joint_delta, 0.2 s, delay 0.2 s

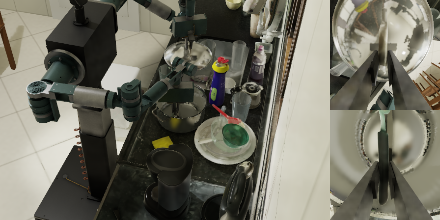R joints 1 93 -2 -68 95 85 -37, 457 -19 88, -3 8 -100, 95 30 -1, 13. L joints -143 -75 131 -121 -70 137 -20, 435 296 206, 0 0 -100, -88 -47 0, 13. Torso joints 157. Base. Head 0 52. Camera 823 -1440 1510, -20 69 -70, 96 28 0

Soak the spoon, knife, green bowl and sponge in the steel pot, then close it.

R480503488502486480496487 L500500500500500500500487 B500500500 E500499
